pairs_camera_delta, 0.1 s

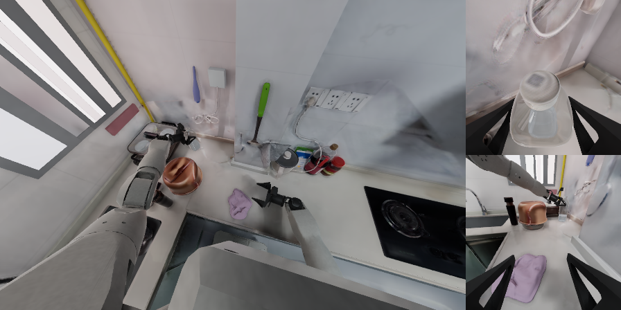R 135 210 753, -92 -28 29, 39 -77 51, 89. L -316 -153 980, 63 -33 70, 72 59 -37, 88. Base. Head 14 57. Camera 1102, 0 -55 -84

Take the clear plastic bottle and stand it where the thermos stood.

R: position x=+0 y=+0 z=+0 rotation rx=+0.0 ry=+0.0 rz=-0.1 grip=+1 | L: position x=-9 y=+1 z=-17 rotation rx=+0.4 ry=+0.4 rz=-0.2 grip=+2 | base forward=+0 left=+0 turn_left=+0.0 | head pan=-0.1 tilt=-0.1
